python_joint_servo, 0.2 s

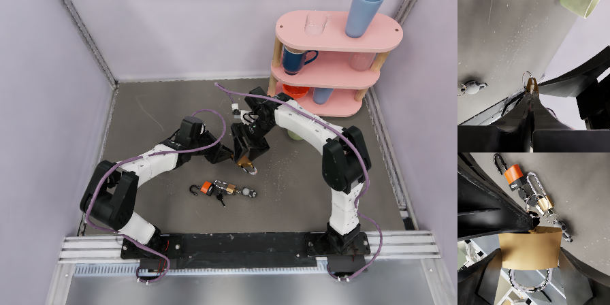R joints 34 111 94 -58 -34 16, 264 -6 146, -16 57 -81, 33 -74 -59, 66. L joints -28 89 48 -3 29 -79, 287 29 134, 32 -73 -61, 48 -43 77, 1. Camera -171 15 975, 48 3 -88, -1 -100 -4
right.servo_j([0.596, 1.943, 1.632, -1.021, -0.586, 0.271])
right.gripper.move(0.066)
left.servo_j([-0.481, 1.551, 0.843, -0.054, 0.515, -1.384])
left.gripper.move(0.001)

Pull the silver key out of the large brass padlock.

right.servo_j([0.598, 1.941, 1.631, -1.024, -0.584, 0.271])
right.gripper.move(0.025)
left.servo_j([-0.457, 1.583, 0.903, -0.144, 0.522, -1.334])
left.gripper.move(0.000)
